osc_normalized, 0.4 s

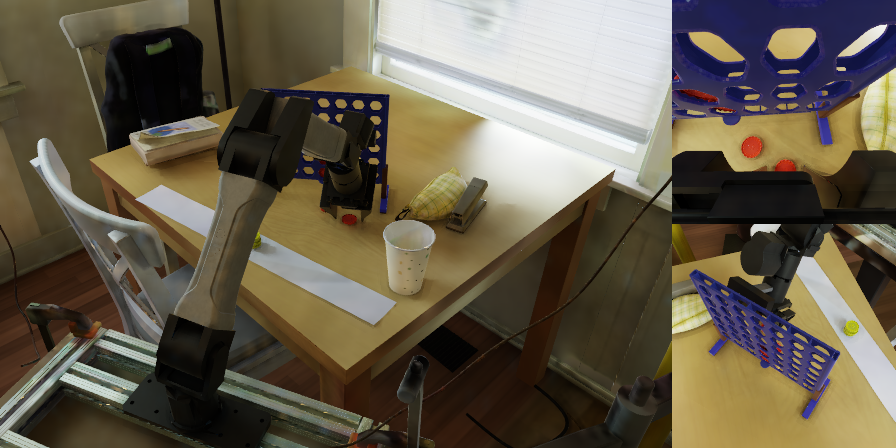R 549 -17 13, 60 11 -79, 19 -98 1, 53. Camera -405 -364 726, 75 30 -59, 37 -93 0

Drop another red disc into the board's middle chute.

[0.000, 0.006, 0.004, 0.011, 0.004, 0.004, 0.65]
